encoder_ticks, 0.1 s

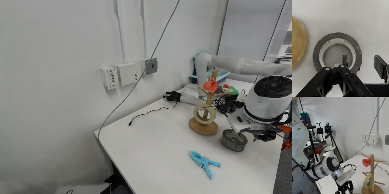R joints -2 16 -5 -140 -60 148 -49, 472 -125 90, 5 -50 -87, -99 -11 1, 48. Camera 444 464 513, 70 -55 -45, -64 -77 -5
2029,2230,1989,459,1368,3727,1487,48

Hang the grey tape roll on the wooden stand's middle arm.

2025,2280,1970,481,1331,3754,1523,48
